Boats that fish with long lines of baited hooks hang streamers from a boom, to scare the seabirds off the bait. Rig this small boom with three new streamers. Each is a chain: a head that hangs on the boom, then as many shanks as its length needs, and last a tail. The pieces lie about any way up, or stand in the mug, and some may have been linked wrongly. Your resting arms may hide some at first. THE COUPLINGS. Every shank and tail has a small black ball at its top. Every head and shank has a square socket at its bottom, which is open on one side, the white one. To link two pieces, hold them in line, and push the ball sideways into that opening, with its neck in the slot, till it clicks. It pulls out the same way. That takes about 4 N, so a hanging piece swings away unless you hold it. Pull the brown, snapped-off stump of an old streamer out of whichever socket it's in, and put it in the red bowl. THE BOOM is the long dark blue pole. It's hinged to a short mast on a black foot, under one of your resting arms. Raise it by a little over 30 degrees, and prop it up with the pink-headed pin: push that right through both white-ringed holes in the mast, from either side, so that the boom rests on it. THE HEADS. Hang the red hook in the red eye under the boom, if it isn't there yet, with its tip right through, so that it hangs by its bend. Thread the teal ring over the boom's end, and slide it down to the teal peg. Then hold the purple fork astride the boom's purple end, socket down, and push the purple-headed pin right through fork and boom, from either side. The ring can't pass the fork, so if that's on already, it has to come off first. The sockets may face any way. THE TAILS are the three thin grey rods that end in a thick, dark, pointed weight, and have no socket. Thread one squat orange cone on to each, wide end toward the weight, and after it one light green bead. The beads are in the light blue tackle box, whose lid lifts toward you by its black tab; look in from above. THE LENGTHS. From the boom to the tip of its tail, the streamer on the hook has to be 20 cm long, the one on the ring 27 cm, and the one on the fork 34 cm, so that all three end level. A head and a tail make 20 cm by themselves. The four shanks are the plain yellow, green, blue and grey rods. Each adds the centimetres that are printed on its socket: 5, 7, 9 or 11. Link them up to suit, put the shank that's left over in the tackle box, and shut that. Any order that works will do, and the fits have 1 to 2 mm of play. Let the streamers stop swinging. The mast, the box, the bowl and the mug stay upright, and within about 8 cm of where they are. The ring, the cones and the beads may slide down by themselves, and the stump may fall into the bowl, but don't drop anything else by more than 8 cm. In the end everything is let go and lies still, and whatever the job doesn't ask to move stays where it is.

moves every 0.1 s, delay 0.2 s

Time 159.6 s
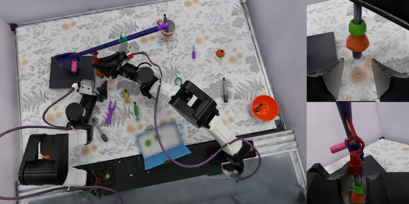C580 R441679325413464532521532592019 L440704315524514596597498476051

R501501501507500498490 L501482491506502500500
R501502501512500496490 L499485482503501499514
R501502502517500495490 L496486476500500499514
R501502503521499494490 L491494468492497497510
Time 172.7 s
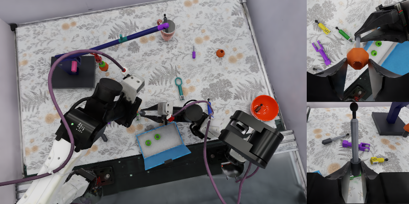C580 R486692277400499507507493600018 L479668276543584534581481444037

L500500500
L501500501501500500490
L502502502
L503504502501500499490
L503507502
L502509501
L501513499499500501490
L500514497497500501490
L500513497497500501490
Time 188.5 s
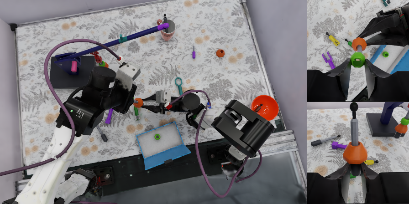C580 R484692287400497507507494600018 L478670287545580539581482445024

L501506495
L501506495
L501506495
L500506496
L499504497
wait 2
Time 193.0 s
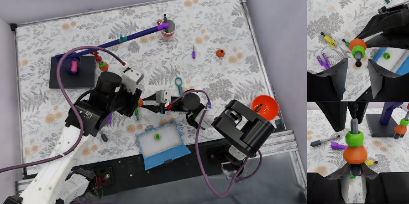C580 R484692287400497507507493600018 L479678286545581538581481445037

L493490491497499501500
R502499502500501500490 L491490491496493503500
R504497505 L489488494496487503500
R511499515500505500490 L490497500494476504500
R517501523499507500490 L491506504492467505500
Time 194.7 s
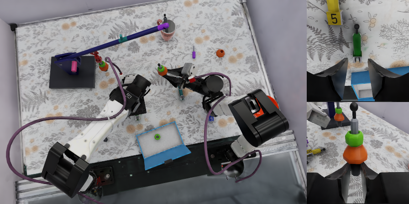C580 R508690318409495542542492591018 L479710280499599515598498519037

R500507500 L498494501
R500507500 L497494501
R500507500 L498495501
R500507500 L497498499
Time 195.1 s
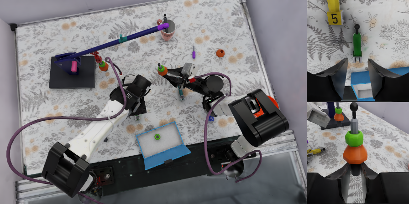C580 R508690318409495542542492590018 L479709280498599515598499519037

R500507500 L498499498
R500506500 L498501498
R500506499
R500503499
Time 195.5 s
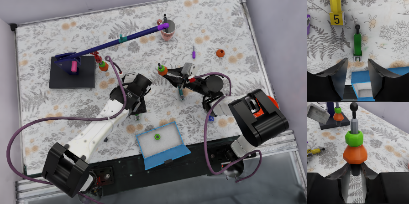C580 R508691319409496542542493590018 L478709280497599515598500520037

R500502499
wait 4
L501501502
L502503503501500499500
L504507505502500498500
L505510507503500497500
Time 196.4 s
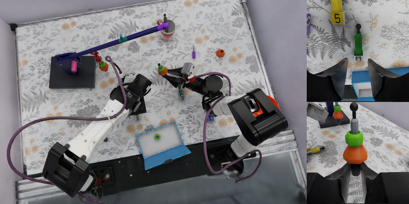C580 R508692319409497542543493590018 L478709280496599515598501520037

L505515506503500497500
L503521503
L501523499500501499500
L500521498500500500500
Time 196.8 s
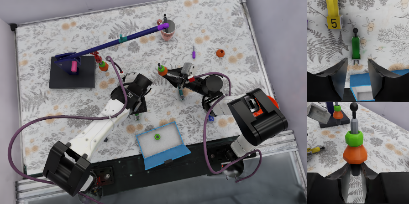C580 R508692319409497542542493590018 L479712282498599517598499520037

L500518497499500500500
L499516496
L499512497
L499509497
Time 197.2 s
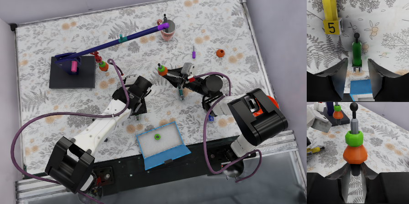C580 R508692319409497542543493590018 L479716281497599516598500520037

L500506499
L500505499
L500505498
L499505498
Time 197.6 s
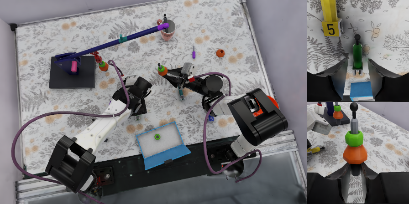C580 R508692319409497542542493590018 L479717281497599516598500520037

L500504498
L500502499
hold
hold
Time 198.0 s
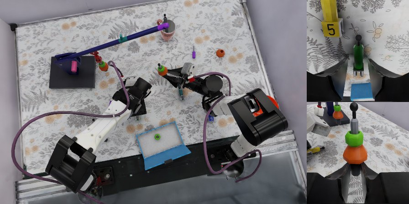C580 R508692319409497542542493590018 L478718280497599516598500520037

hold
hold
L501499499499500500463
L501500499499501500463
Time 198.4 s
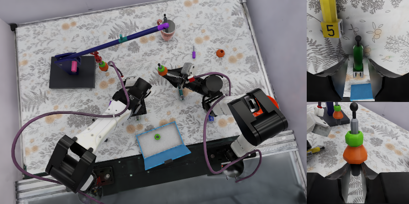C580 R508692319409497542542493590018 L478719280497599516598500520037

L500500499499501500476
L500500499499501500487
L500500499499501500487
L500499499499501500487
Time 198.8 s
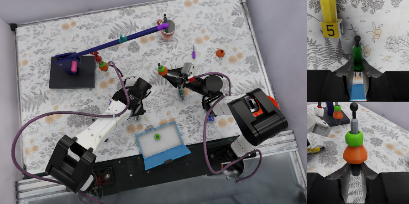C580 R508692319409497542542493590018 L478719280497599516598500520014

L500499499
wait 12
R500502500 L499498499500500500490
R501503501499500500490 L498497497498500501490
R500502500 L497490497500501501490
R500500501 L497483498501502501490
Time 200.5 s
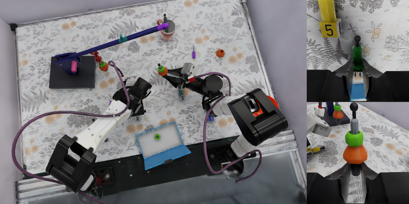C580 R508692319409497542542493590018 L479718280497599515598500519014

L501470509510505500490
R500500500 L504455521519507498490
L512431538535512494490
L518414552548515491490
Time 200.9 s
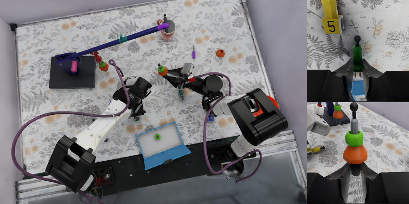C580 R508692319409497542542493590018 L478715280497599516599500516014

L523398559558518488490
L525391558563519487490
L522388551564519487490
L522383547565519486490
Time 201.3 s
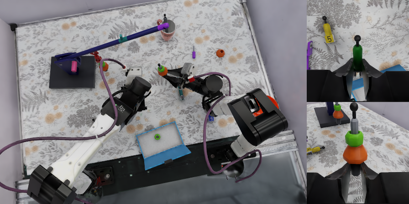C580 R509692319409497542542494590018 L485689293516581557599485494014

L522378540567520484490
R500498501 L522371533569521483490
R500492500502501502490 L519378524566521483490
R500487499503503504490 L512384519562518483490
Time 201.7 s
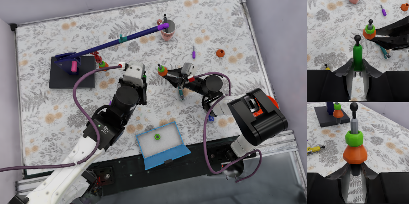C580 R509692319409498542542494590018 L492663303539537584592485464014

R499480498502507506490 L504409515552514486490
R500474498502512509490 L500432510542510489490
R494464498502516512490 L498464509528506493490
R491459499502520514490 L496489509517503496490
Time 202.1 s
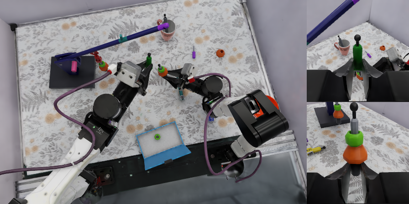C580 R508691317411497545545495589018 L495639311553492584584494446014

R482454497503518515490 L495499506510501497490
R478452496503516515490 L494501503507500498490
R476456495504511513490 L495497500506500498490
R474458497504508512490 L495494499505500497490
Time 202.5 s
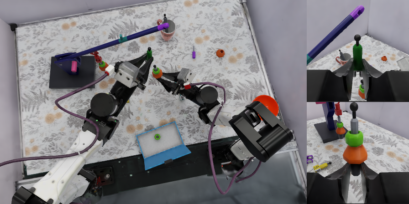C580 R500680311416487553553498585018 L495641314555485582583498444014

R477462501504505511490 L494493499505500497490
R480467501504503509490 L494494499505500497490
R489475504503503507490 L494494499505500497490
R494482506502503505490 L494494499505500497490
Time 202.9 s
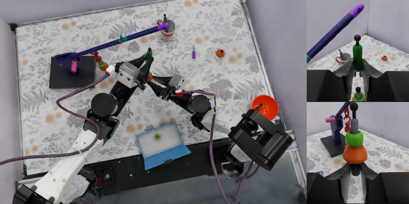C580 R492672307418479553555500584018 L495641314556484582582498443014

R498485508502503504490 L494494499504499497490
R498486508502503504490 L495494499504499498490
R498485507502502504490 L497492499504500498490
R498485507502502504490 L498492499503500498490
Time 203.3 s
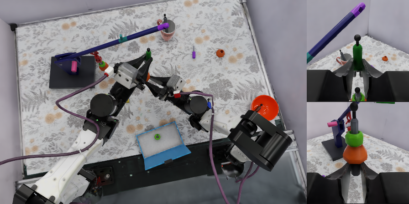C580 R491671307419478554555500583018 L494641314555483582583499444014

R498487506502502504490 L499494499
R500492504501502503490 L500498499
R501497502
hold
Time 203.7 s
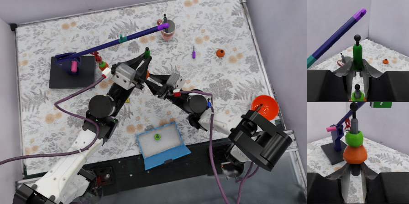C580 R490668308420475555557500582018 L494639314555479581583499444014

hold
hold
hold
hold
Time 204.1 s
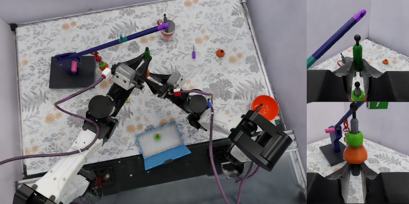C580 R491668309421474556557501582018 L494639314555479581583499444014

hold
R499503500
R499503500
R499504500
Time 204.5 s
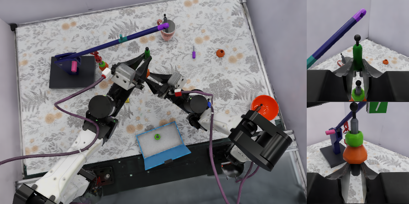C580 R491667309421472555557501582018 L494639314555479581583499444014

R499504500
R499504500
R500503501499499498490
R501502502
R501501503
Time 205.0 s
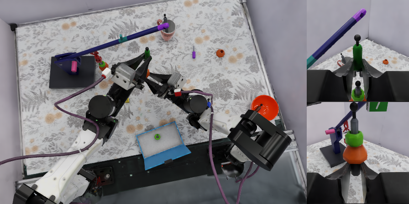C580 R491667309421473555557501582018 L494639314555480581583499444014

R503500505
R504499507
R505499509
R505499509
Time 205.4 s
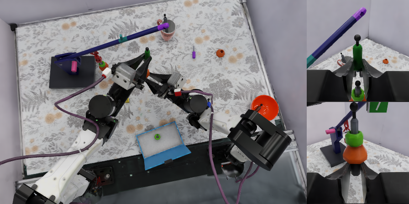C580 R491667309421473555557501582018 L494640314555480581583499444014

R505499508
R505499507499500499490
R503500505
R502500503
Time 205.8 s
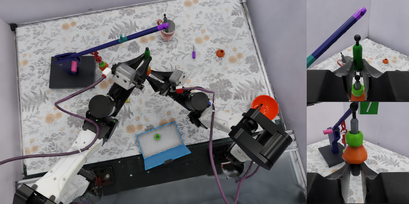C580 R492667311421473555557501582018 L494640314555480581583499444014

R502500503
R502500503
R502500503
R502500503
R502500502
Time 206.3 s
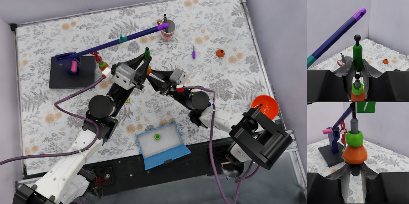C580 R492667311421474555557501582018 L494640314555480581583499444014

R502500502
R502499502
R502499502
R501499502
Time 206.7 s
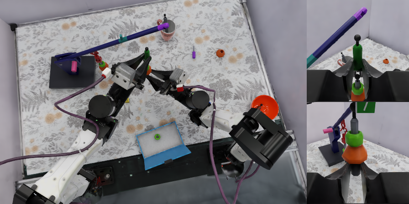C580 R492667311420474554556500583018 L493640315554480582583499444014

R501499502
R501499502
R501499502
R500499501
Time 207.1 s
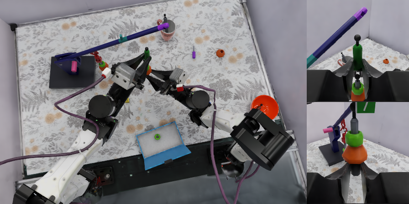C580 R492667312420475554556500583018 L493640315554480582583499444014

R499500500501499501490
R500499500
hold
R501498500
R501497501
R501497500
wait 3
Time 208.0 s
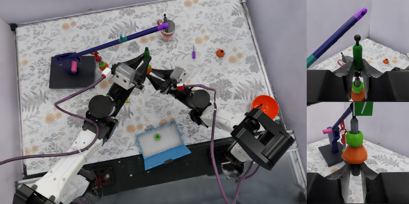C580 R493667312420474554556500583018 L493640315554480582583499444014

hold
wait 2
R500499499
hold
R501500500500499500490
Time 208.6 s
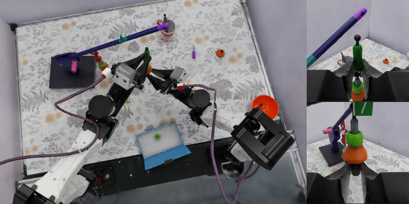C580 R493667312420474554555501583018 L493640314555480581583499444014

R501500501500498500490
R503500503
R504501506
R506501508
R507501511
R507501513
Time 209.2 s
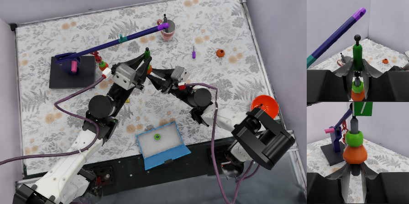C580 R493667312418474551552500585018 L494640314555480581582499443014

R507502513499504501490
R502502506
R501503506 L498500501
R501503506500503500490 L499500501
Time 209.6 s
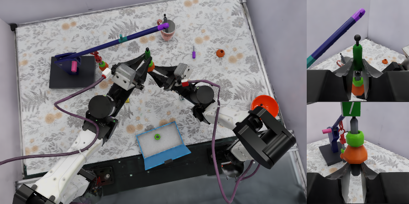C580 R495666314418474552553500585017 L494639314555480581582499443014

R501503505500503500490 L499500501
R500503504499504500490
R499503503499504500490 L498500501
R498502501500503500490
R497502499
R497502499
R497502499
R498502499
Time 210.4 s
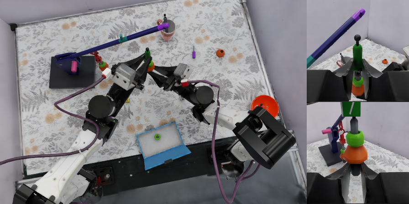C580 R495666314419474553554501584017 L494639314555480581582499443014

R498502499
R498502499
R498502499
R499503500
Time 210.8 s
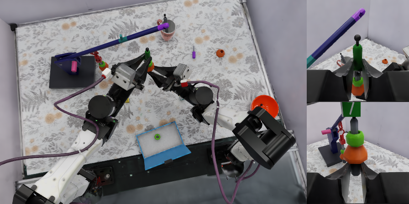C580 R495666314420474553555501583017 L494639314555480581582499443014

R499503500
R499502499
R499502499
R499501499
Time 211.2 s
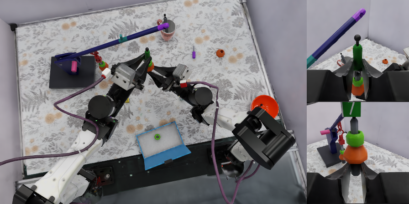C580 R495666314420474554556501583017 L494639314555480581583499444014

R499499499500499501490
R499500499
R499502498
R499504498
R498506498
R499506498
R499505498
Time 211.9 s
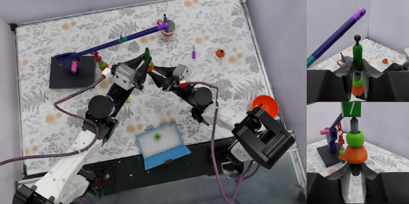C580 R494666314420474554556500583017 L494640314555480581583499444014

R500504497
R500504497 L501498500
R500504497 L501498500
R500504497 L500498501
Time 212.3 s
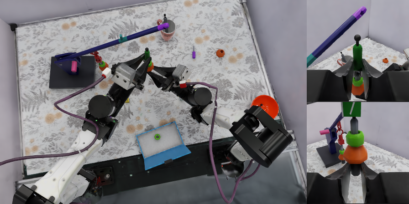C580 R494667314421473554556500583018 L493640314555481581583499444014

R500503497 L500498501
R500503497 L500498501
R500503497 L501498500
R500503497 L500498500
R500503497
